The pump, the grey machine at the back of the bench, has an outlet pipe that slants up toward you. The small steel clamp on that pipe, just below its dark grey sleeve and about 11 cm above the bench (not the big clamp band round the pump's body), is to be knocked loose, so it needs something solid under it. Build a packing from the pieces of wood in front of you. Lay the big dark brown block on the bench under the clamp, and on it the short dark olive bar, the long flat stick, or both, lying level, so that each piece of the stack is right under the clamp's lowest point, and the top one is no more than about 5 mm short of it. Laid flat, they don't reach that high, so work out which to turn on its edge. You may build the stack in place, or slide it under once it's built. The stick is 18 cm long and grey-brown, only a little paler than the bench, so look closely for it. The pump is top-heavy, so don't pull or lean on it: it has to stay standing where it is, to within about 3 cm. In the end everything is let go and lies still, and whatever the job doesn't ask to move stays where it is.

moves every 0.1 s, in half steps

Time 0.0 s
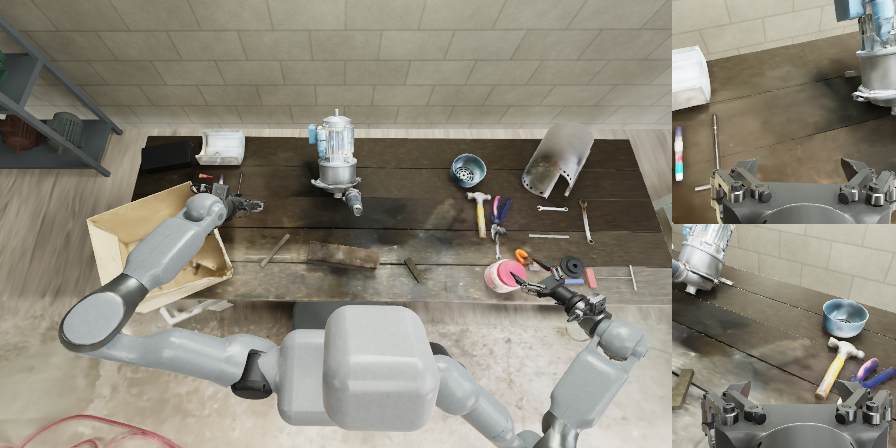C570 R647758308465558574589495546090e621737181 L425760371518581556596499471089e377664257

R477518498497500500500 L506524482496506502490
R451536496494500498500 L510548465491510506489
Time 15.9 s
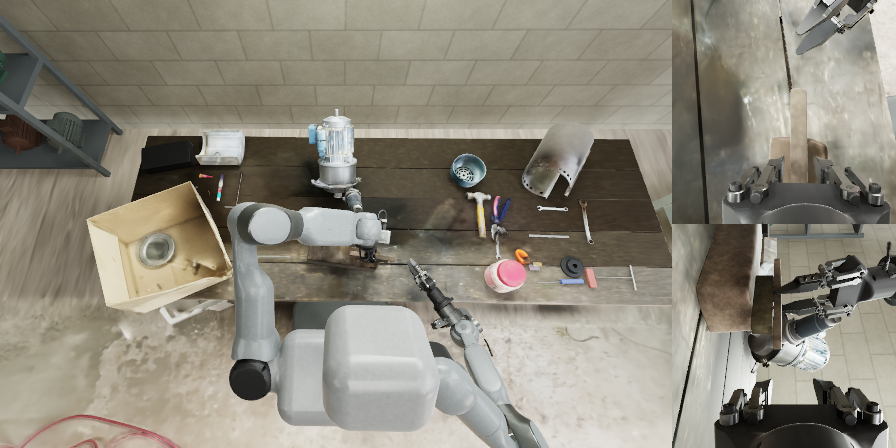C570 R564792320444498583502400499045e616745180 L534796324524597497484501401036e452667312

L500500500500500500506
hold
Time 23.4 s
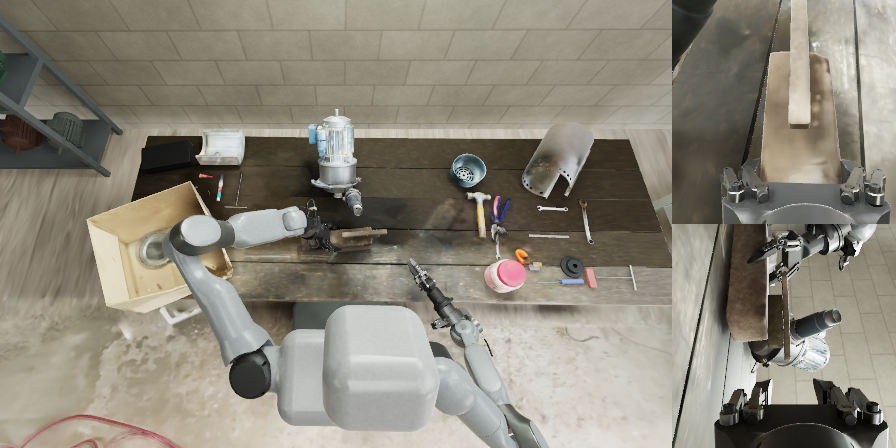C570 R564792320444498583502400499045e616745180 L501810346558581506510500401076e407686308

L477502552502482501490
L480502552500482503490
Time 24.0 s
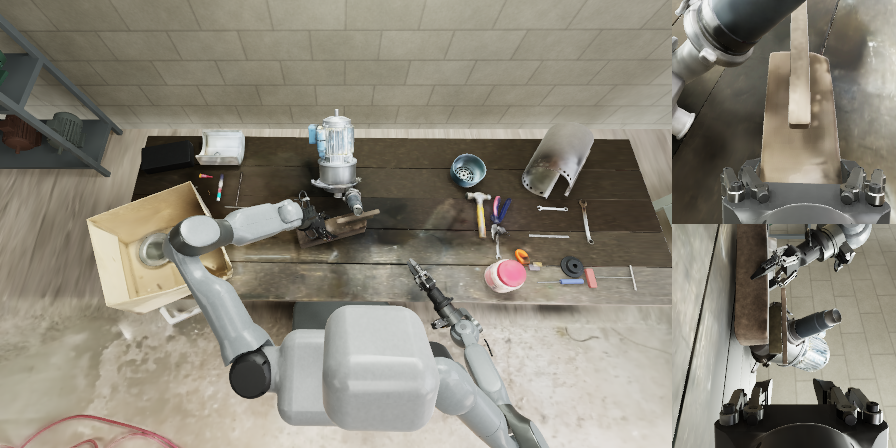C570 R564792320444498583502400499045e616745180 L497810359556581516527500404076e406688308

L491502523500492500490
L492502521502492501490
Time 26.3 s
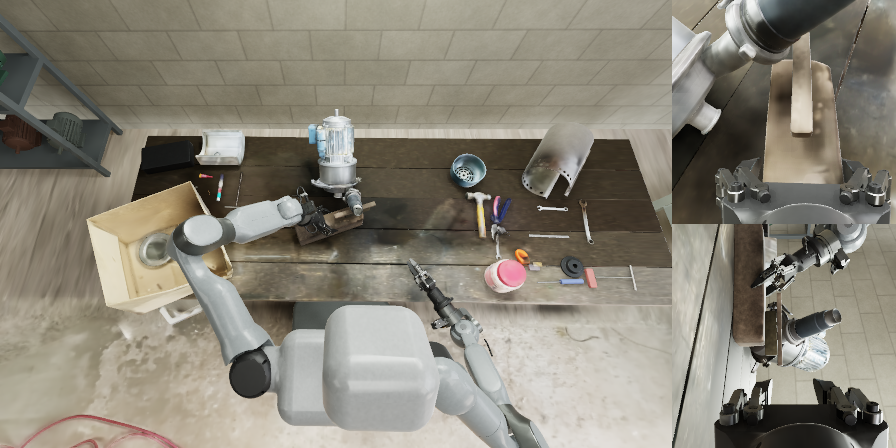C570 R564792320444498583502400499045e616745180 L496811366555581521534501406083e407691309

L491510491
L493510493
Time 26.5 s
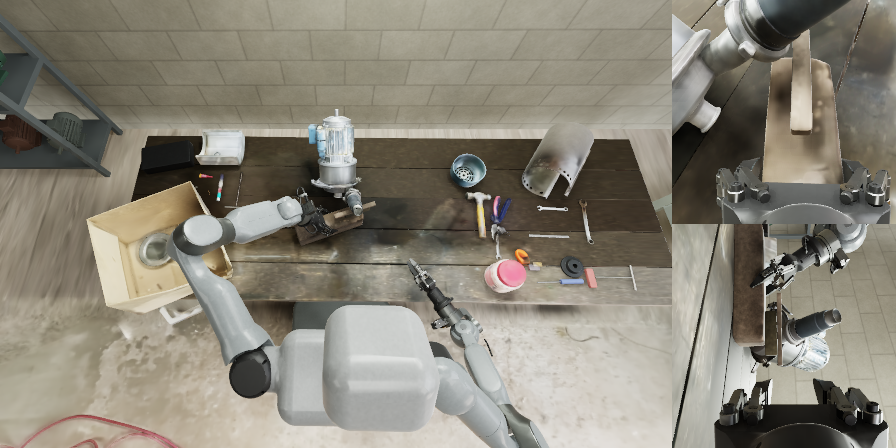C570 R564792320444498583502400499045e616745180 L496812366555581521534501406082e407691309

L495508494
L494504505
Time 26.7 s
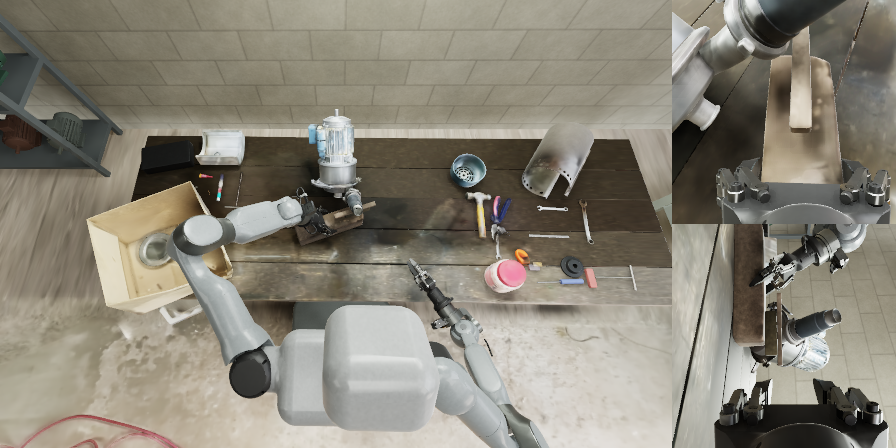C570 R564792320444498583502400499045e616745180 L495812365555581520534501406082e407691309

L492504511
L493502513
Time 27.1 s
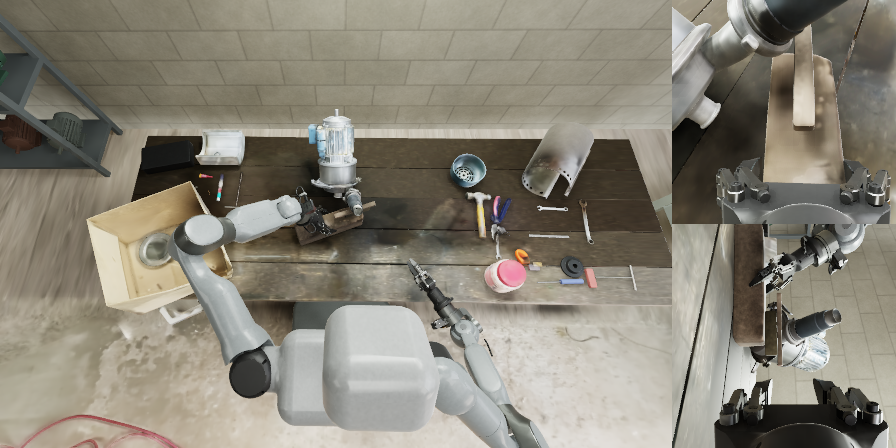C570 R564792320444498583502400499045e616745180 L495813366555581519534499406082e407691310

L491500523
L491500523
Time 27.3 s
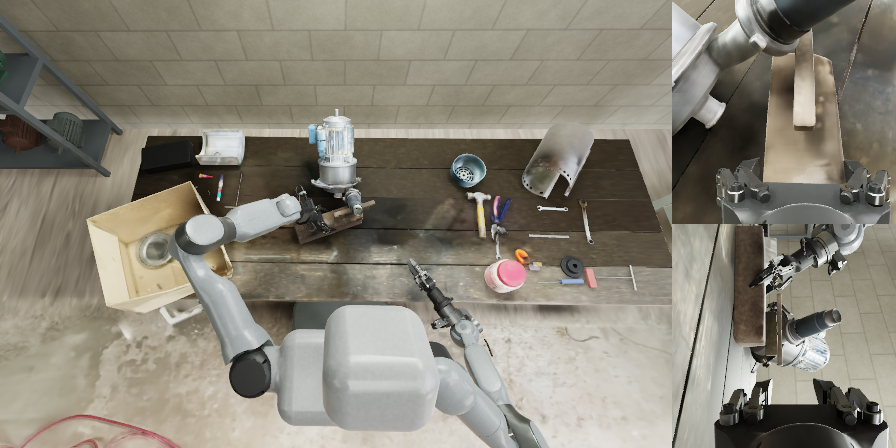C570 R564792320444498583502400499045e616745180 L494813368555582519534499406082e407691310

L492498521
L492498521
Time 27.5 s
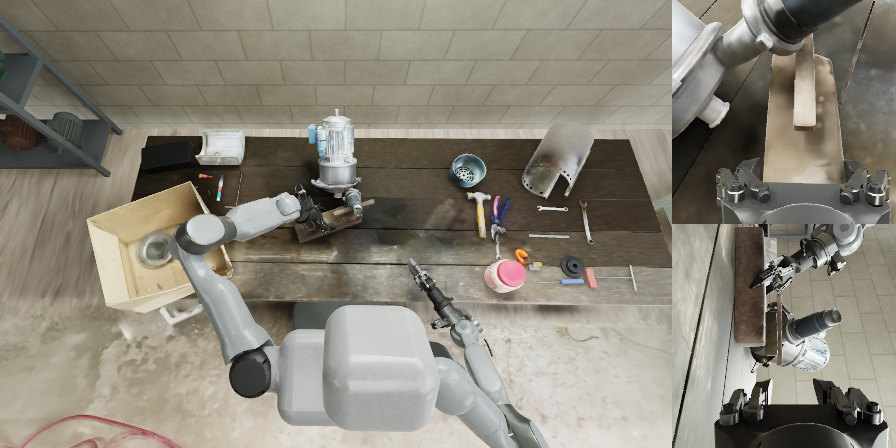C570 R564792320444498583502400499045e616745180 L494813369555582519534499406082e408692310

L493498517
L496498512
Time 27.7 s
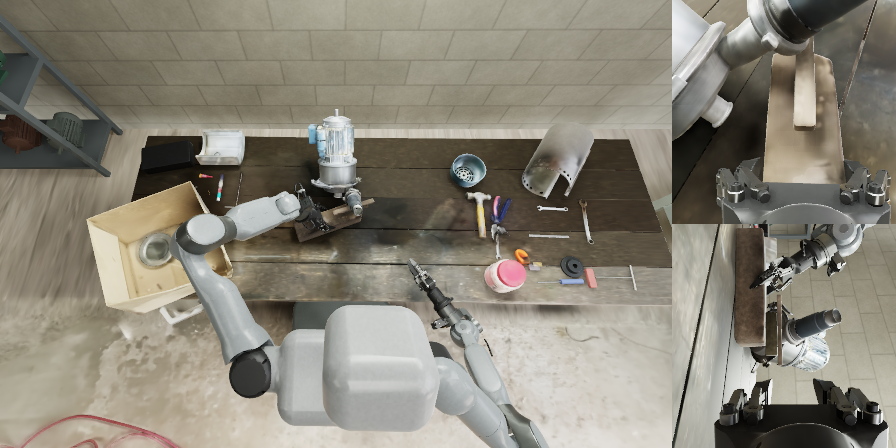C570 R564792320444498583502400499045e616745180 L493813369555582519534499406082e408692310

L499498509
L499500509
L497500508
L497498508
L498498506
L498500506
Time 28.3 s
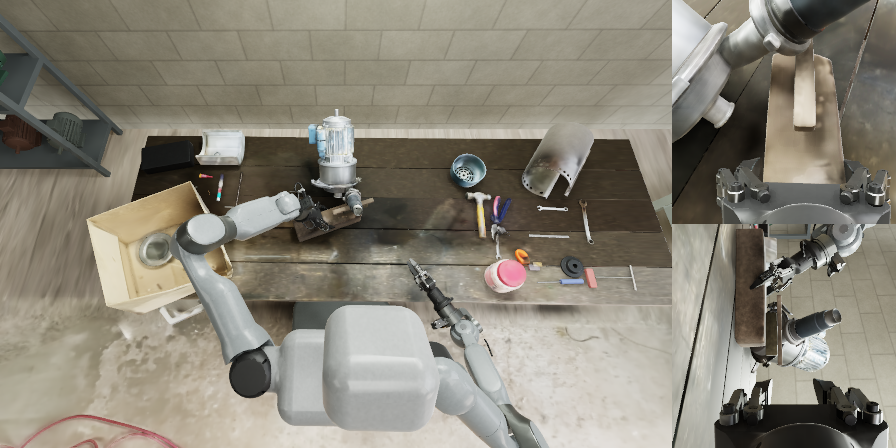C570 R564792320444498583502400499045e616745180 L493813370554582520534500406082e408692310

L499500504
hold
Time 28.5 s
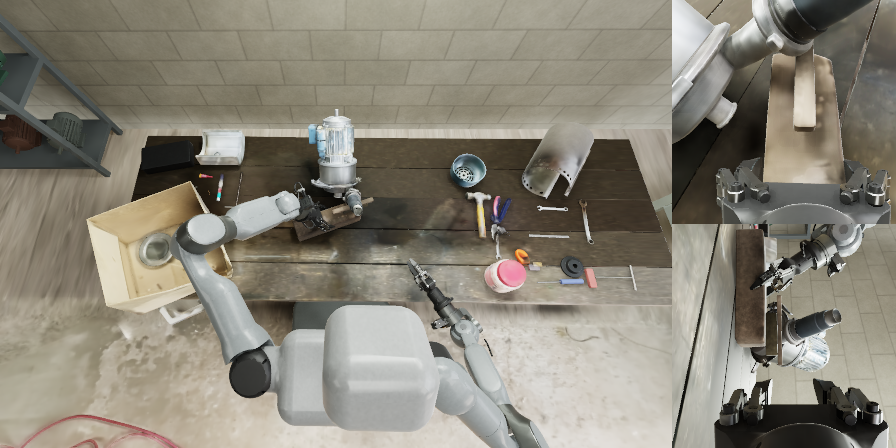C570 R564792320444498583502400499045e616745180 L493813371554582520534500406082e408692310

hold
hold
L501500496500500500508
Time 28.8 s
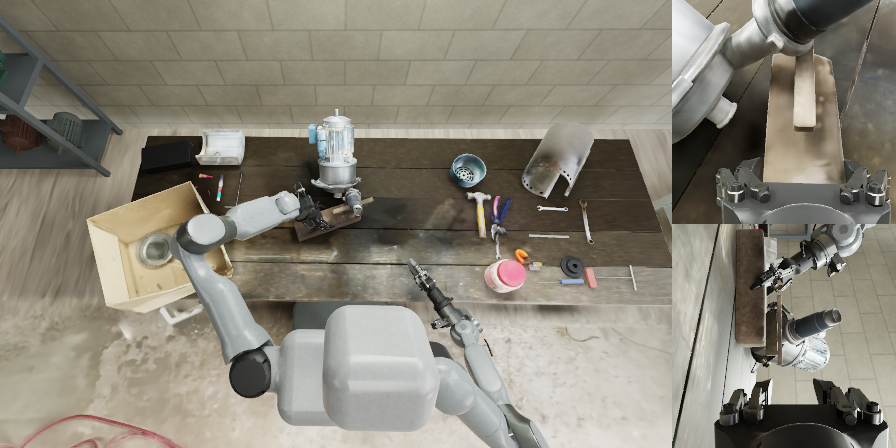C570 R564792320444498583502400499045e616745180 L493813371554582520535501406083e408692310

L502500494500500500508
L488478489500500500506
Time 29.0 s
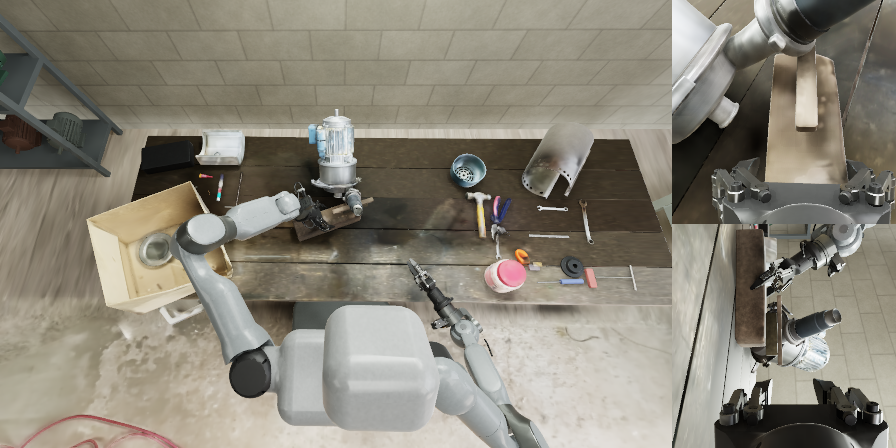C570 R564792320444498583502400499045e616745180 L493812371554581521535501406088e407691310

L474456481
L465444480
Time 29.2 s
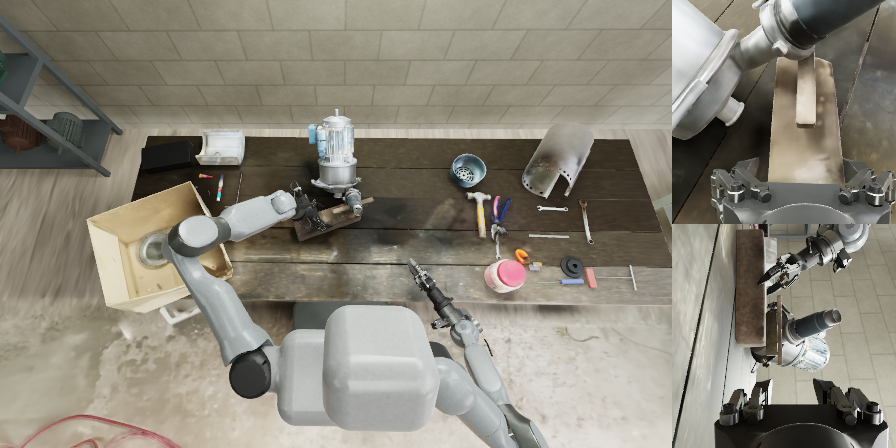C570 R564792320444498583502400499045e616745180 L489807370554581522535502406089e404688307

L468446477
L464436474
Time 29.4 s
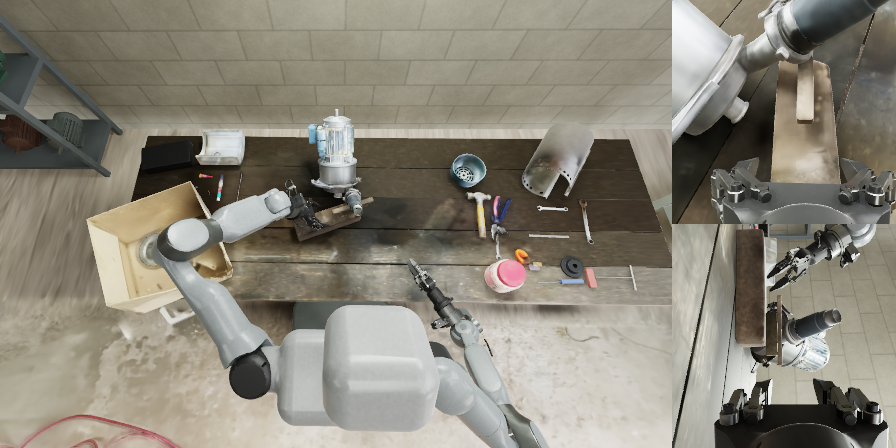C570 R564792320444498583502400499045e616745180 L485801369554581522535502406089e400684303

L462426475
L459418475
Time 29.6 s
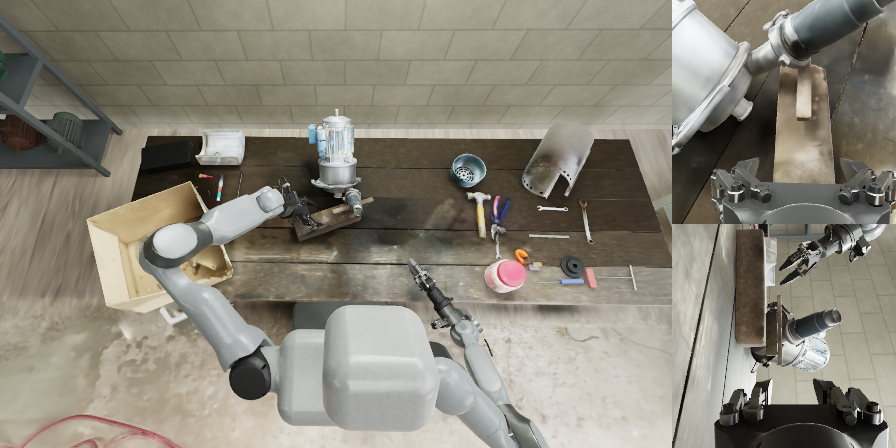C570 R564792320444498583502400499045e616745180 L481793367554581522535502406089e396680298

L458418472
L477450481
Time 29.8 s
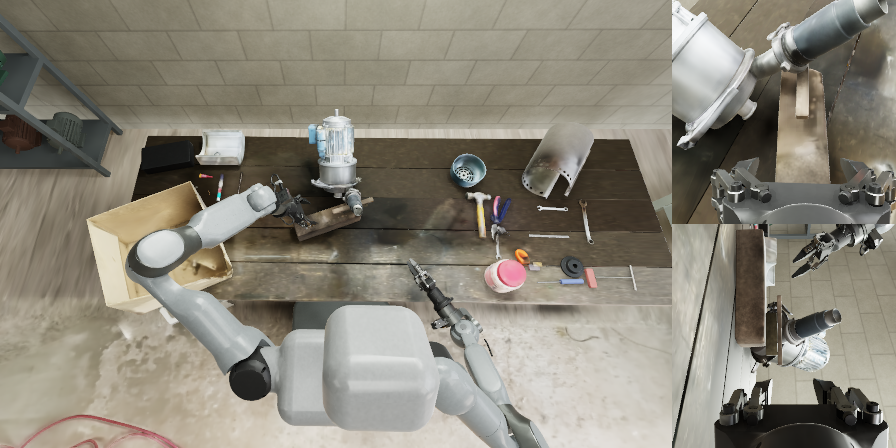C570 R564792320444498583502400499045e616745180 L477786366554581522535502406089e393676293

L497484488
L503504485
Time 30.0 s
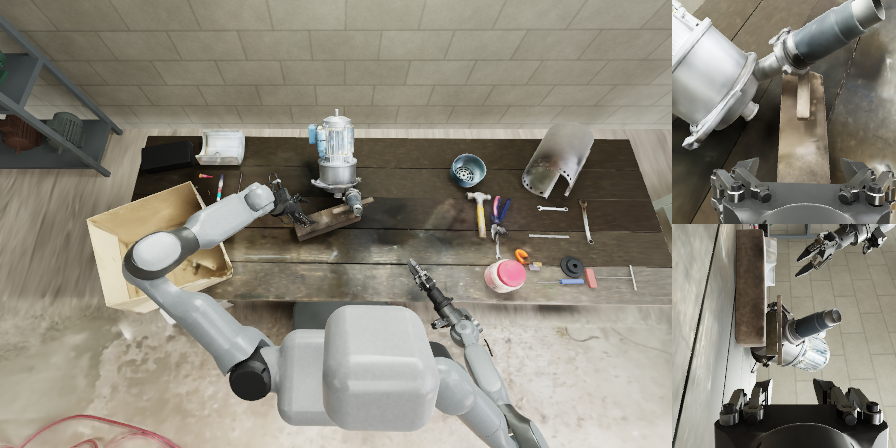C570 R564792320444498583502400499045e616745180 L476785366554581522535502406089e392675292

L504504488
L503502490
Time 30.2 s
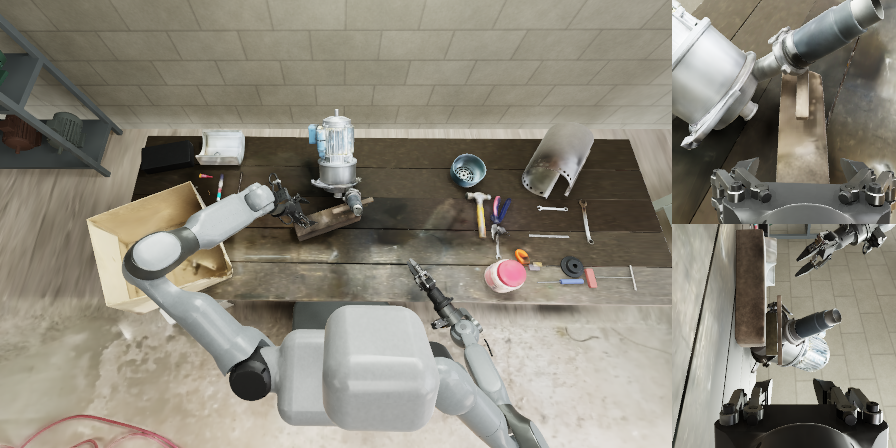C570 R564792320444498583502400499045e616745180 L476785365554581522535502406089e392675292

L503502490
L502502494
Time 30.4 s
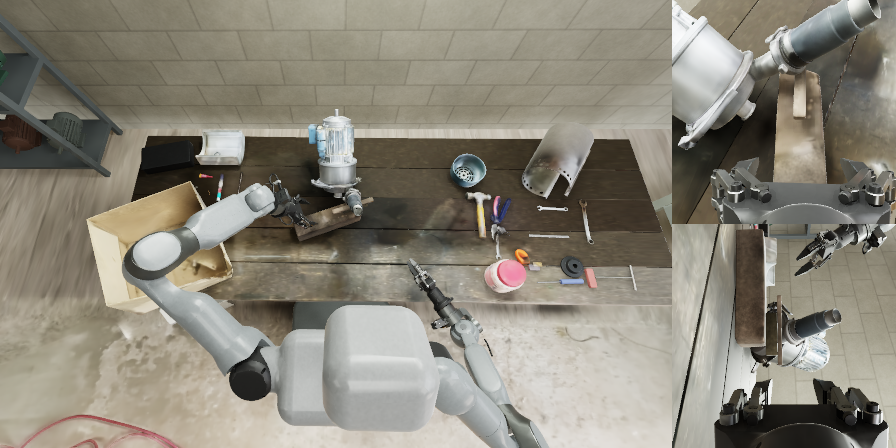C570 R564792320444498583502400499045e616745180 L477785365554581521535501406089e392675292

hold
hold
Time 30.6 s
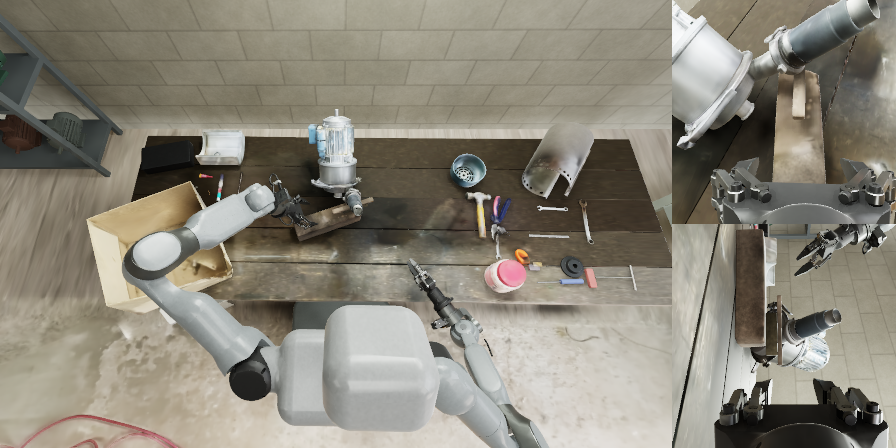C570 R564792320444498583502400499045e616745180 L477785364554581521535501406089e392675292

hold
hold
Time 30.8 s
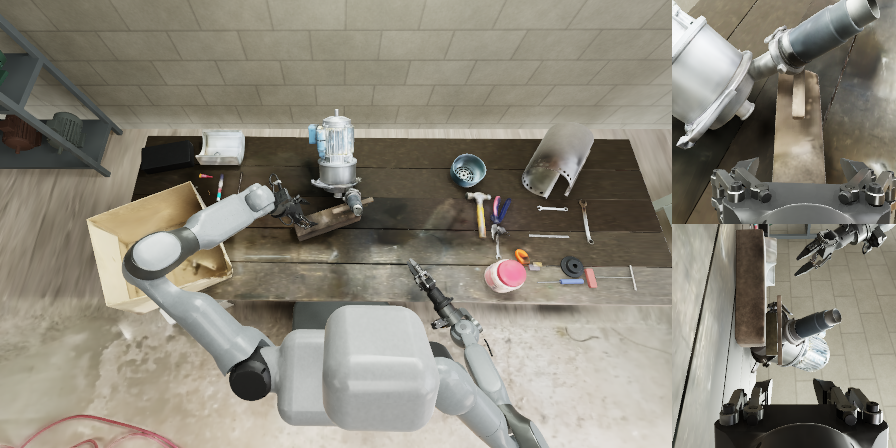C570 R564792320444498583502400499045e616745180 L477785364554581521535501406089e392675292

hold
hold
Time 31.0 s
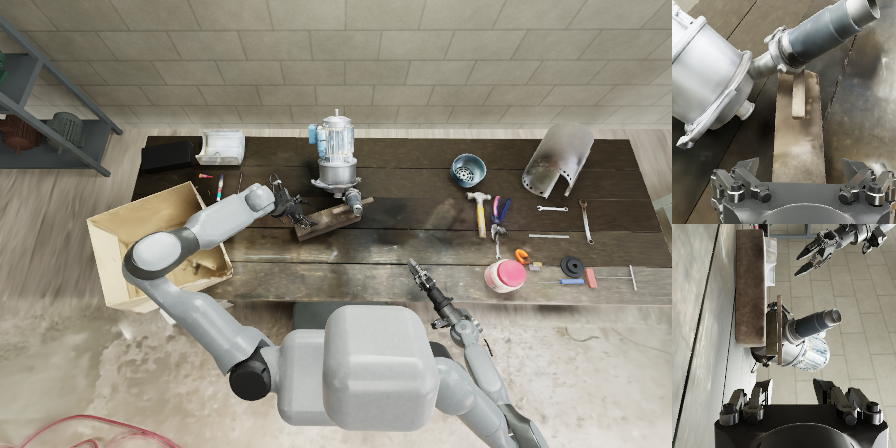C570 R564792320444498583502400499045e616745180 L477785364554581521535501406089e392675292

hold
hold
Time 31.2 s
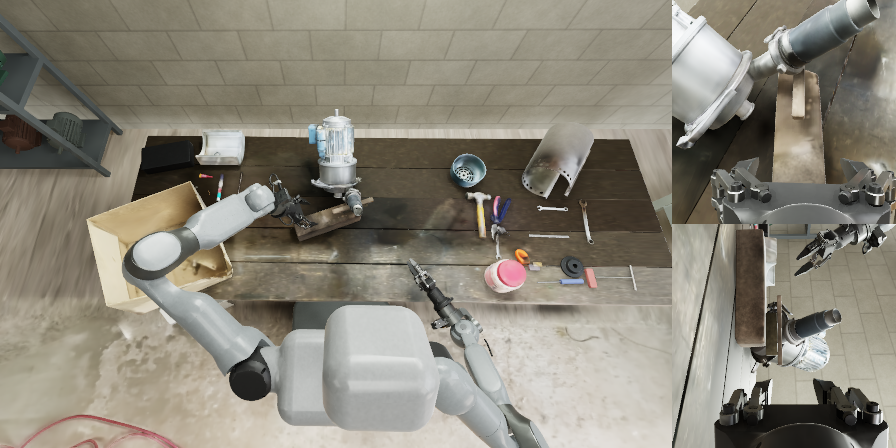C570 R564792320444498583502400499045e616745180 L477785364554581521535501406089e392675292

hold
hold
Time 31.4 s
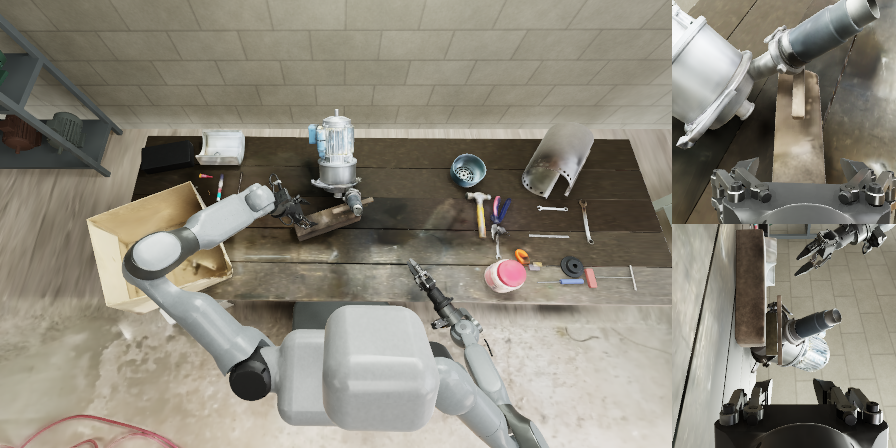C570 R564792320444498583502400499045e616745180 L477785364554581521535501406089e392675292

hold
hold
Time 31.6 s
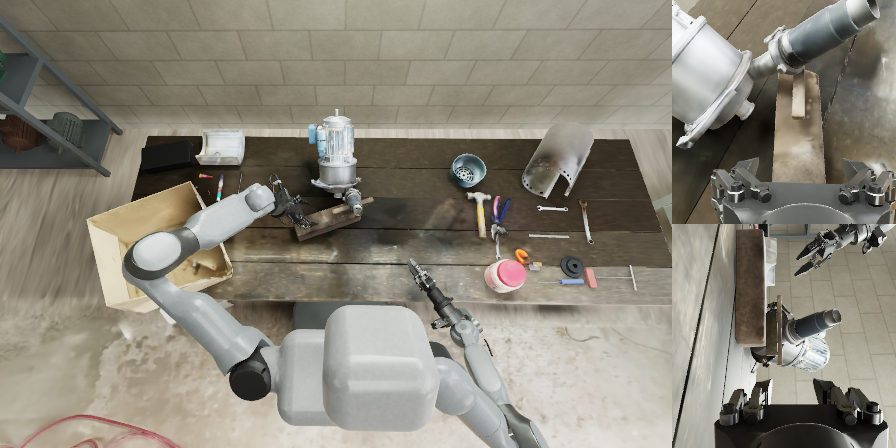C570 R564792320444498583502400499045e616745180 L477785364554581521535501406089e392675292

done
